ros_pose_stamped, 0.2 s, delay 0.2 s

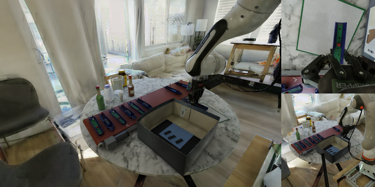R 470 -175 65, -2 2 -100, 1 100 2, 35. Camera 118 510 510, 71 -53 -46, -60 -80 -3
pose: {position: {x: 0.4698, y: -0.1753, z: 0.0652}, orientation: {x: -0.003, y: -1.000, z: -0.009, w: 0.011}}
gripper: {position: 0.0353}

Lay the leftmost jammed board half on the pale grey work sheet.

pose: {position: {x: 0.4226, y: -0.1715, z: 0.0296}, orientation: {x: 0.004, y: -1.000, z: -0.001, w: 0.000}}
gripper: {position: 0.0001}
